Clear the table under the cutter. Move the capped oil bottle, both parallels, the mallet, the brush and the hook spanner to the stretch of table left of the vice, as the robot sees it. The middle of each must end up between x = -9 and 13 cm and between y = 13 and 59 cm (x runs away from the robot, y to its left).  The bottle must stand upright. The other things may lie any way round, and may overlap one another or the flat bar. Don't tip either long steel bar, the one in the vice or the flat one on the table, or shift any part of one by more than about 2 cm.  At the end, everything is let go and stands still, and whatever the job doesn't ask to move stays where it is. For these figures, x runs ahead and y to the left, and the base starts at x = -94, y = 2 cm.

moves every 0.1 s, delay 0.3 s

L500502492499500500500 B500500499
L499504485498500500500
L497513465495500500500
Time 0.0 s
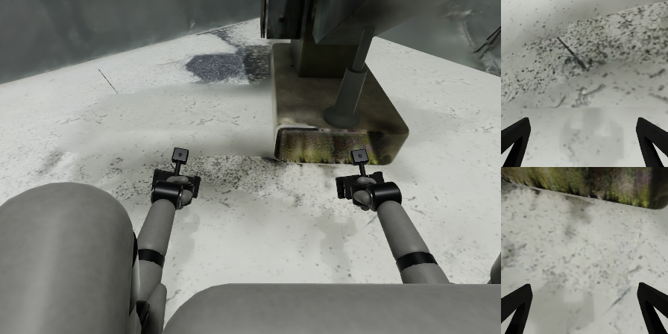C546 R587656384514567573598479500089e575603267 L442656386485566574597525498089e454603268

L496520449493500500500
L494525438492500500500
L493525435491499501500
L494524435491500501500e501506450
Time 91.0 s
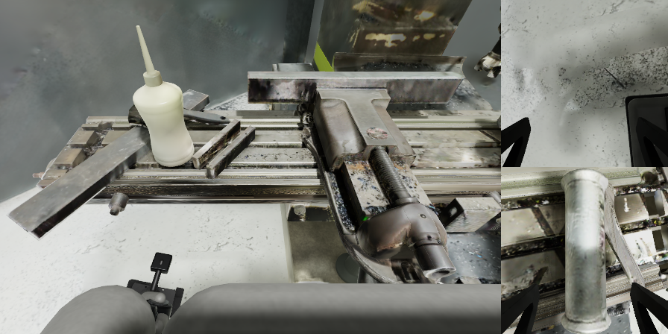C545 R647569344528586543596479480078e609499250 L439682308484587547597523490089e454601212

R500497501
R500498501
hold
hold
hold
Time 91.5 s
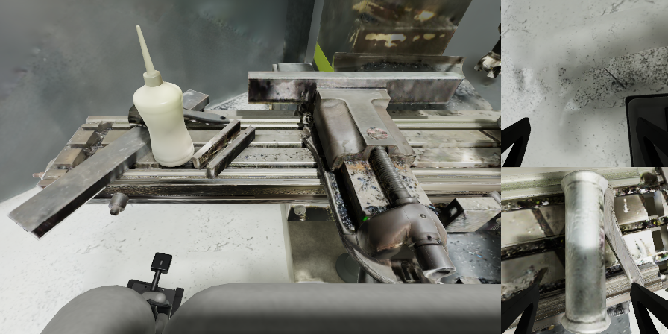C545 R647569344528586542596479480078e609500251 L439682308484587547597523490089e454601212

hold
R502507504
R505516508501500501500
R508529513
R509535516
R507530515
R504523512
R504514509
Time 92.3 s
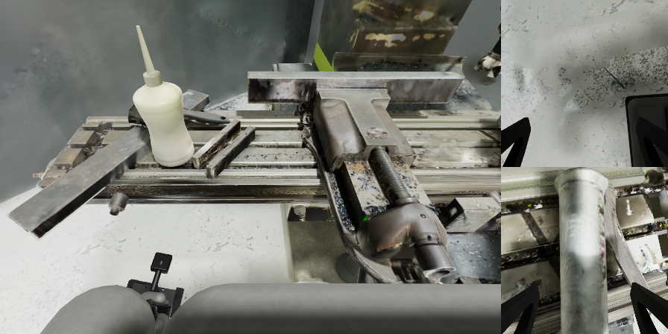C545 R650576347528586543596480479078e610502256 L439682308484587547597523490089e454601212

R504509508
R501505505
R500500503
R500497502501499499460
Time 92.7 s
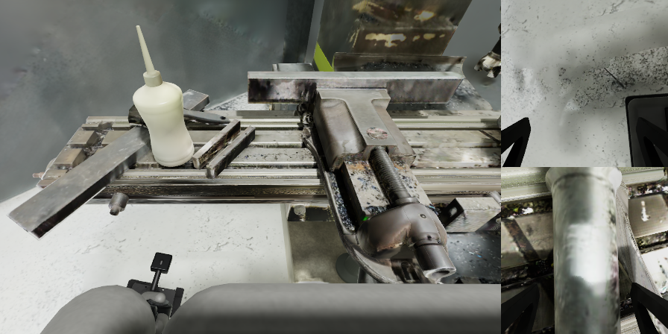C545 R652585351527587542596480479078e610505262 L439682308484587547597523490089e454601212

R500497502501499499460
R500497502501499499460
R500497502501499500460
R500497501500499500460
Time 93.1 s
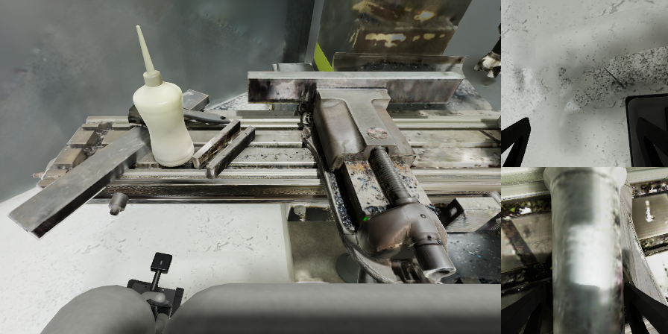C545 R652587352527587542596480479057e610506263 L439682308484587547597523490089e454601212

R500498501500499500460
hold
hold
hold
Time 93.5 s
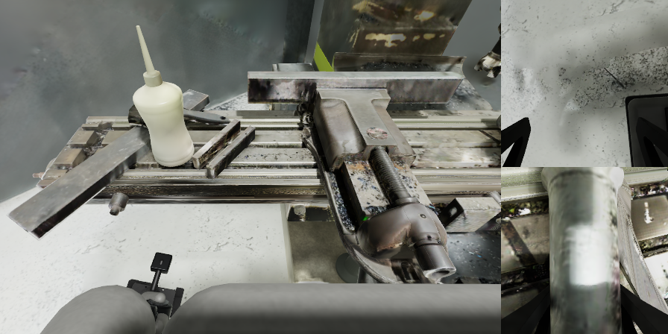C545 R652587352527586542596480479050e610506263 L439682308484587547597523490089e454601212

hold
R500490501
R501482502500501500490
R496476498501498500490
R493470496503495499490
R483461484506488498490
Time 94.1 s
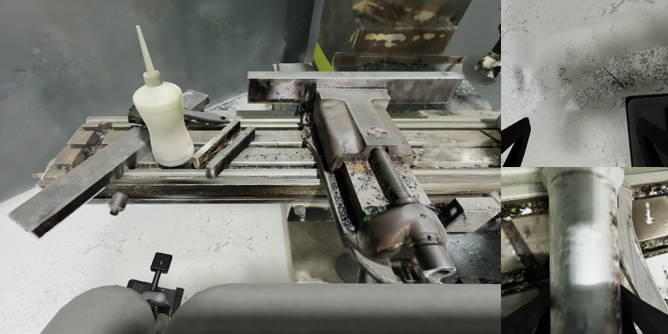C545 R652587352526587542596480480050e610506263 L439682308484587547597523490089e454601212

R474456476508482498490
R461453478510476499490
R452452486511472500490
R446458496509470501490
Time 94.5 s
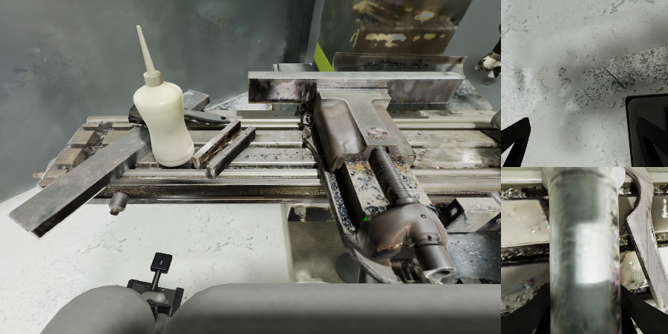C545 R644582346519588544598481495050e610502254 L439682308484587547597523490089e454601212

R442466501507470502490
R441471505505470502490
R439471505504469502490
R439468509504469501490
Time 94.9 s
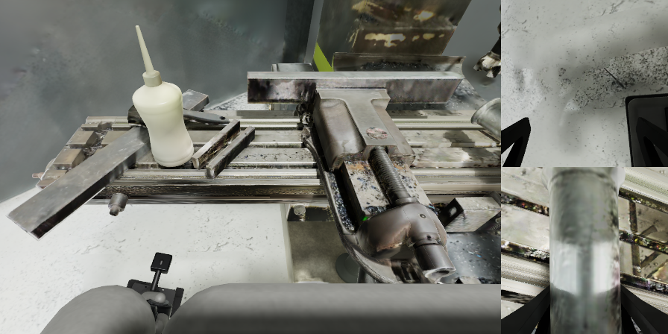C545 R623572337497586552593484532050e609500234 L439682308484587547597523490089e454601212

R438466511503469501490
R435465514502469501490
R432463516502468500490
R430467515502468499490
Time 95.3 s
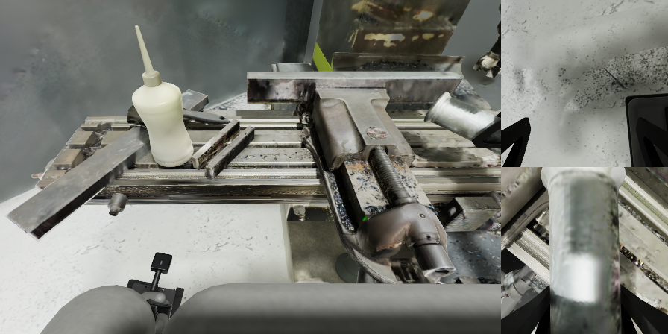C545 R599567337472585544572489568050e608499231 L439682308484587547597523490089e454601212

R431473513501468499490
R432481511500468498490
R434486510499469497490
R435489510499470496490
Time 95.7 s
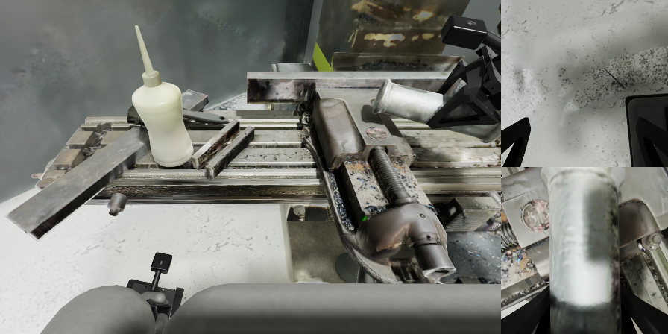C545 R573559340455586525537492593050e606495241 L439682308484587547597523490089e454601212

R433490511500469497490e485498551
R431492510500468498490e483502553
R432494508500469499490
R437504507499471499490
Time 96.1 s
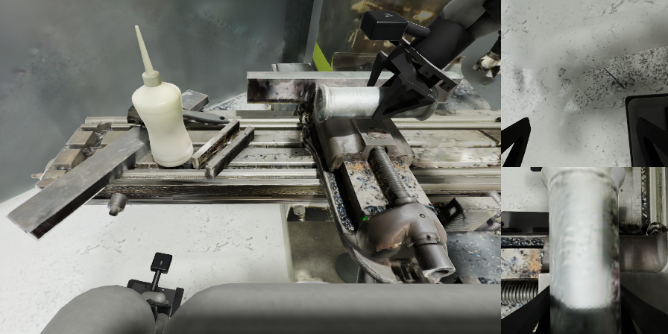C545 R548558341454589500493496600050e601492258 L439682308484587547597523490089e454601212

R439507508500471500490
R453519507499476501490
R465528505499481502490
R479535504498486503490
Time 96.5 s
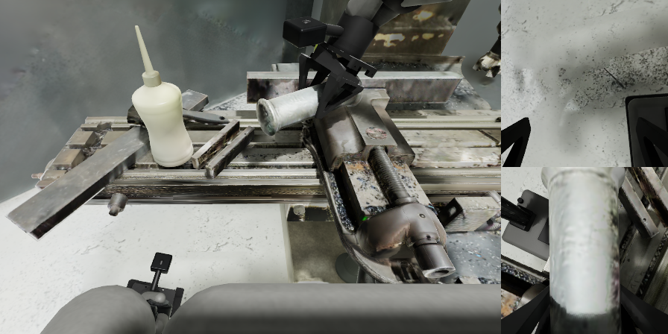C545 R524560343462590479452500588050e593496279 L439682308484587547597523490089e454601212

R485535506498488504490
R490525506499493503490
R491516505501498503490
R492506503502499503490
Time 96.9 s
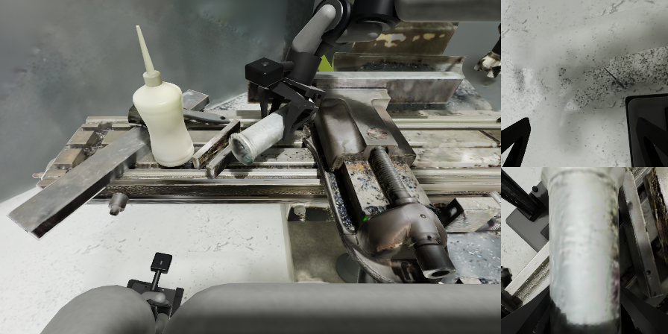C545 R513575344469589467430502572050e585505294 L439682308484587547597523490089e454601212

R494503504502500503490
R496498504
R496493505502501502490
R495491505
